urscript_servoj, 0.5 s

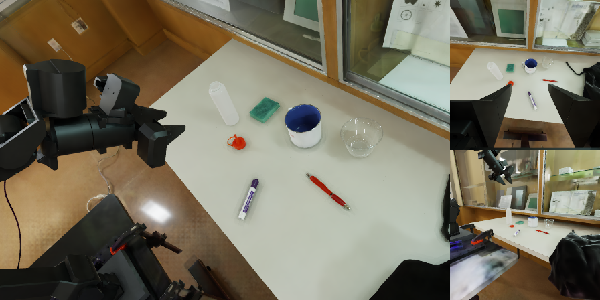R joints -1 71 71 -40 -1 -2, 364 -1 364, 76 1 -65, 2 -100 2, 63. Camera 310 -403 704, 17 60 -78, 70 -63 -34
servoj([-0.0138, 1.2472, 1.2327, -0.6984, -0.0186, -0.0370])
rq_move(69)

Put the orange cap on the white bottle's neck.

servoj([0.0243, 1.5405, 1.0778, -0.3708, -0.1717, -0.2464])
rq_move(74)
